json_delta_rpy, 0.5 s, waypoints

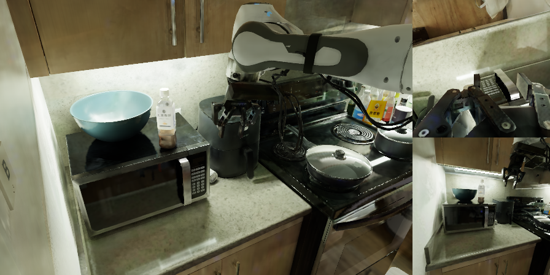R 550 59 428, 7 11 -99, 42 90 13, 56. Camera 45 566 827, 67 -55 -50, -63 -77 0

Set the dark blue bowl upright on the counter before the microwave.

{"arm": {"position": {"x": 151.7, "y": 102.2, "z": 31.8}, "rotation": {"roll": 10.3, "pitch": -11.3, "yaw": -32.6}}}
